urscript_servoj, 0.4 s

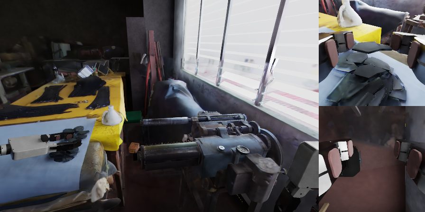R joints 3 34 27 -102 99 119 49, 363 -446 77, 0 0 -100, -5 -100 0, 101. L joints -130 -67 68 -68 -68 81 64, 811 503 73, 72 -62 -31, -66 -75 -6, 83. Torso joints 178. Base. Head 0 23. Camera 49 0 599, 92 0 -38, 0 -100 -1
servoj([0.0602, 0.5851, 0.4757, -1.7850, 1.7341, 2.0708, 0.8633]) # right
rq_move(0) # right
servoj([-2.2752, -1.1692, 1.1795, -1.1800, -1.1838, 1.4210, 1.1123]) # left
rq_move(47) # left
set_torso([0.178])
set_base([0.000, 0.000, 0.0000])
set_head([-0.0001, 0.3946])

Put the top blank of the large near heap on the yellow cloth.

servoj([-2.3274, -1.2350, 1.2304, -1.1303, -1.0900, 1.2620, 1.0815]) # left
rq_move(48) # left
set_base([0.000, 0.000, 0.0021])
